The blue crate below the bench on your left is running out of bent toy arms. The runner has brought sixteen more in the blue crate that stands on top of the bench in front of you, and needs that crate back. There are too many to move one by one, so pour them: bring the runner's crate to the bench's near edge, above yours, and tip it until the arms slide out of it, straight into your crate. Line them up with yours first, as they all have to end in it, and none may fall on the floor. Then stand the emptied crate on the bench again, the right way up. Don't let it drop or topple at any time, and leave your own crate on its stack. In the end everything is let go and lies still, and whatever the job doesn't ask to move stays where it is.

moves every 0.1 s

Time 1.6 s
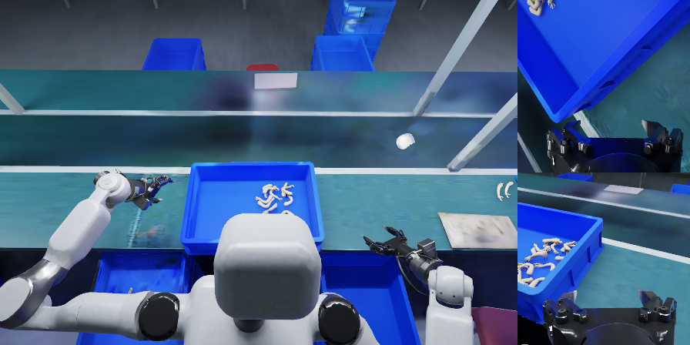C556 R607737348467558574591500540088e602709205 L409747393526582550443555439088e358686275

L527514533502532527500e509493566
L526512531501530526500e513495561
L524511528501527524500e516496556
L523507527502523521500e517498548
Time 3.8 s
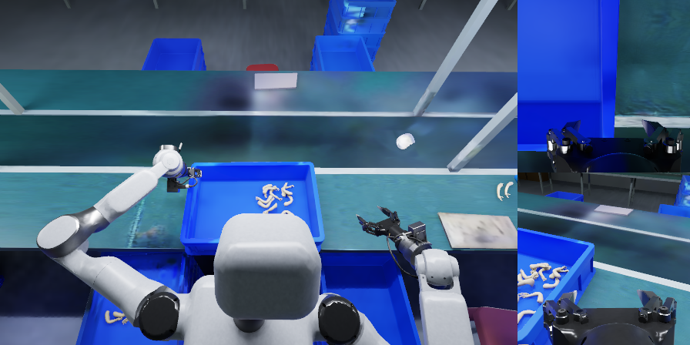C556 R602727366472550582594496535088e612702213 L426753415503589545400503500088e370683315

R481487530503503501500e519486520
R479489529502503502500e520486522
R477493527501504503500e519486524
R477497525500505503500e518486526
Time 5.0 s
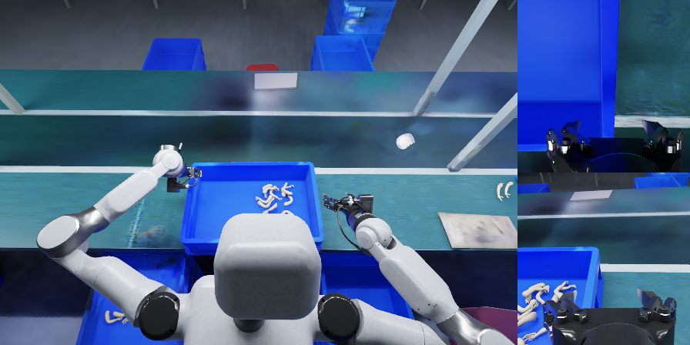C556 R577737384488561578599507509088e632688248 L426753415503589545400503500088e370683315

R480528487489504499500e506495530
R482527483489503498500e505497529
R485525482490502497500e504498526
R486523481490501497500e503499524
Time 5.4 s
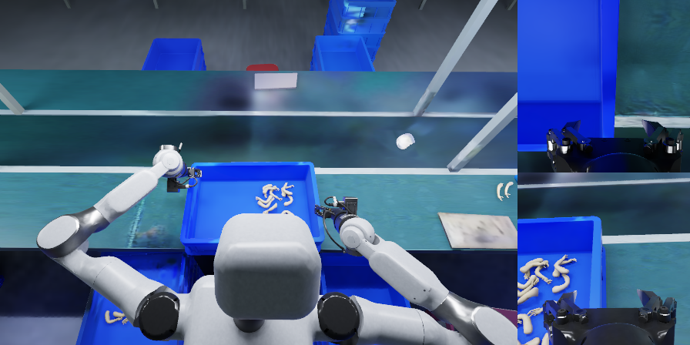C556 R571748378494573568600505503088e634687259 L426753415503589545400503500088e370683315

R489520481491501496500e502499522
R492517483492501496500e501499519
R492513486494500498500e501500515
R495509490496500498500e500500510
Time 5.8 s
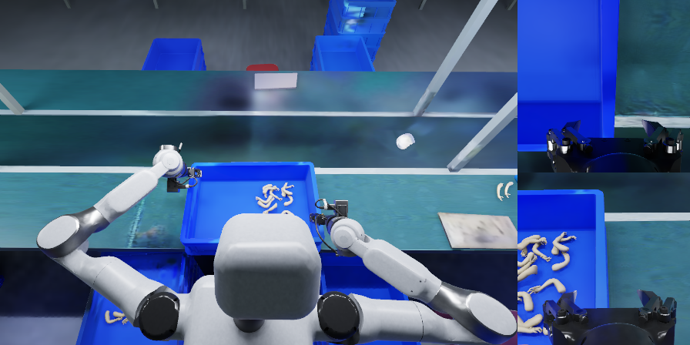C556 R569755371499580560600501501088e635687266 L426753415503589545400503500088e370683315

R497506493497500499500e500500507
R497502497e500500503
hold
hold
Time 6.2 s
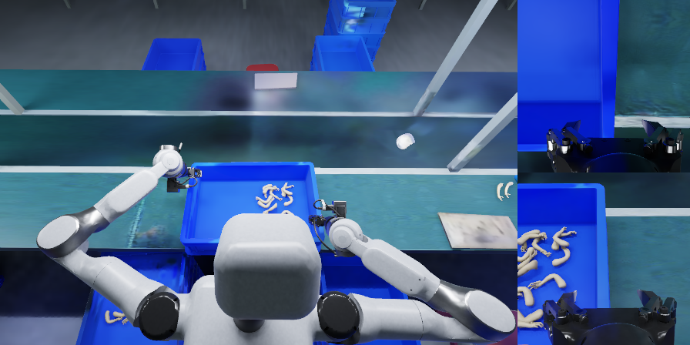C556 R568755370499581559600500501088e635687267 L426753415503589545400503500088e370683315

hold
hold
R500506499500500500479 L500506500500500501479
R499511499500500499479 L500512499500500501479
R498514498499500500485 L501516498499500500486
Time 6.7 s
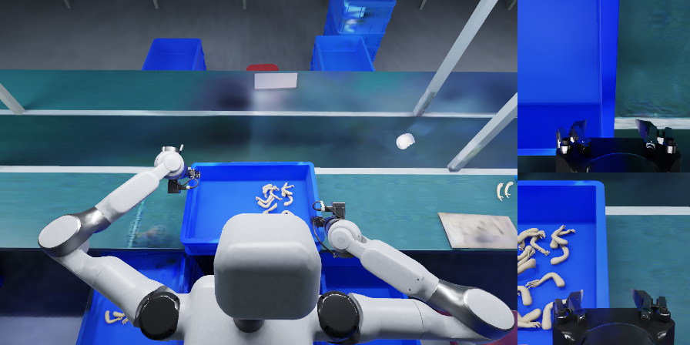C556 R568758370500581559600500501069e635687268 L426756415502589545400502501070e370684315

R498512498 L501514499
R500512499500500500472 L500513500500500500471e501493501
R500513499500500500472 L499514500500500500472e501492501
R500514499499500500481 L498513500500500501481
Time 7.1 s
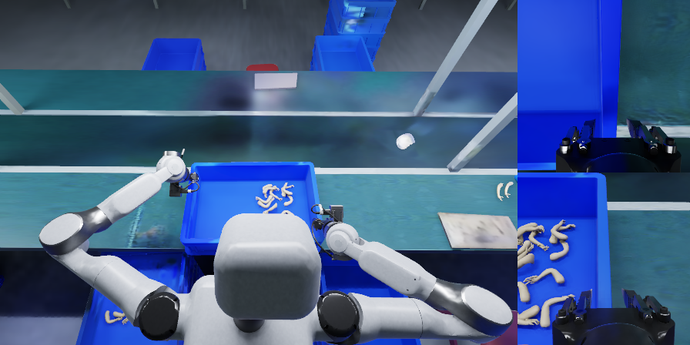C556 R568763370500581559600500501042e635687269 L426762415503590544400503501043e370683316

R500513500 L499512500500499500495
R500511500 L500512500
R501507499 L500508500
R501506499 L500507500e502492502
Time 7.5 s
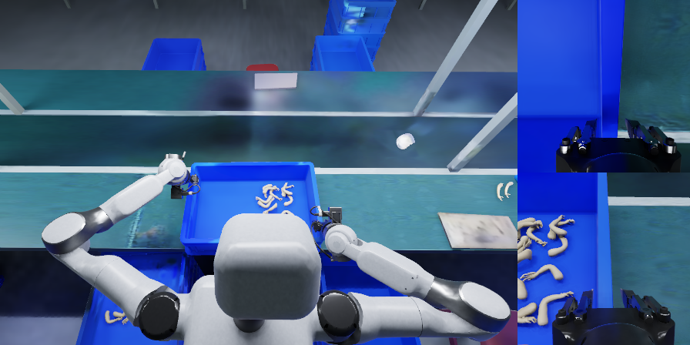C556 R567766370500581558600500501040e635687271 L427766415503590544400503500041e371684317

R500508500 L500507500e502490502
R500509500 L498507501
R500508500 L499506501
R501507500 L500506501
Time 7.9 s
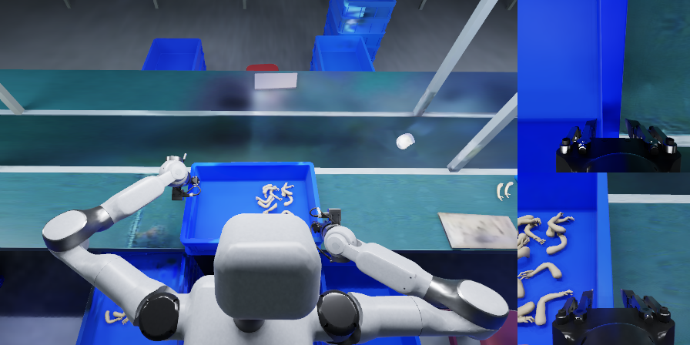C556 R568769370500581558600500501040e635687271 L427769415503590544400503500041e371682317

R500507500 L500507500
R500506500 L500506500
R500505500 L499506500e502492502
R501505500 L500505500e502490502
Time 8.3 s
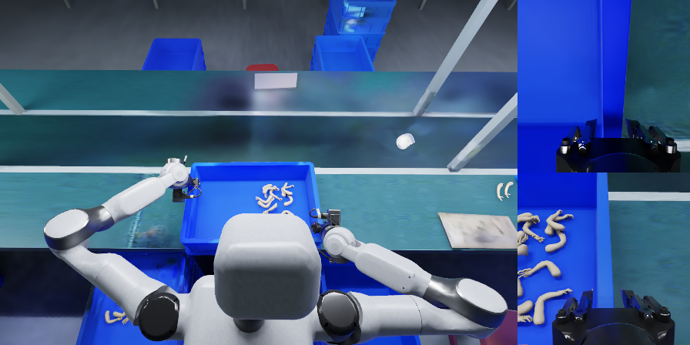C556 R568771370500581558600500501040e635687272 L427772415503590544400503500041e372681318

R500505499 L498503501
R500504499
R500502500500500500460 L500500501501500500460
R500501500500500500460 L500499501501500500460
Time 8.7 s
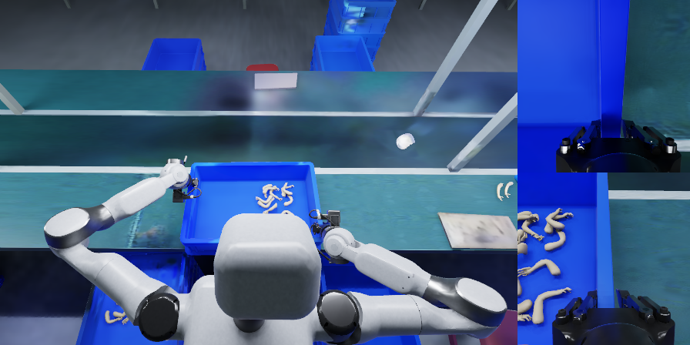C556 R567772370500581558600500501021e635687272 L427773415503590544400503501022e372680318

R500501500500501500473 L501500499500500500473
R502501500500501500484 L499500500500500500485
R502501500500500500484 L498500500500500500485
R502501500500500500484 L498500500500500500485
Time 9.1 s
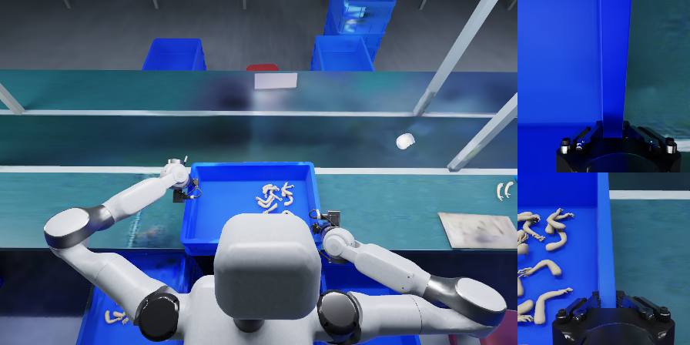C556 R567772370499581558600500501016e635687272 L427773415503589545400503501016e372680318

L498500500
L499500500
R502494500 L499493500
R502487500 L499486500
R501488501 L499487501e501490499
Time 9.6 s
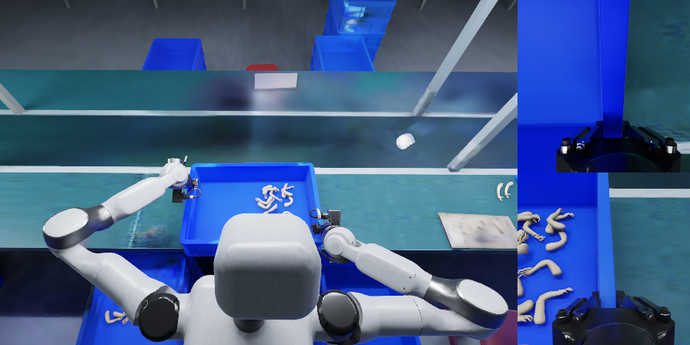C556 R567770368499582557600500501016e635687272 L427772413503590543400503501016e372680318

R501492504 L499489505e501491500
R502495504 L499492506
R502495504 L500493506
R502495504 L500493506
R502495504 L500493506
R502495504 L500493506
R502495504 L500493506
R497489513503498499490 L491486502503496500490
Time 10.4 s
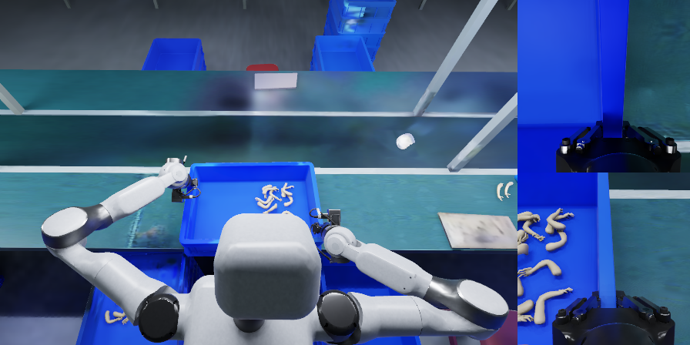C556 R567769369499582557600500502016e635687272 L426771413503590543400503501016e371678316

R491483521504496499490 L483479499505494500490
R485475531506493499490 L475471495507492499490
R482471536507491499490 L471468492507491499490
R478468539508490499490 L469465490508490499490
